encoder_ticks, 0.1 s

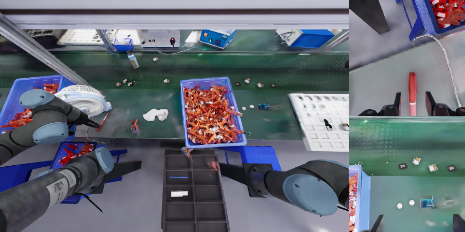R joints -72 -53 -112 -78 81 15, 371 -537 437, 49 -1 -87, 1 -100 2, 88. L joints -59 -73 -150 -46 95 -130, 284 518 53, -3 10 -99, 33 94 8, 36. Camera 117 2 648, 37 1 -93, 2 -100 -1
1231,1448,778,1164,2967,2215,88,1372,1218,339,1529,3133,565,36

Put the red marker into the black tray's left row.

1231,1448,778,1164,2967,2215,88,1379,1182,322,1584,3133,573,36
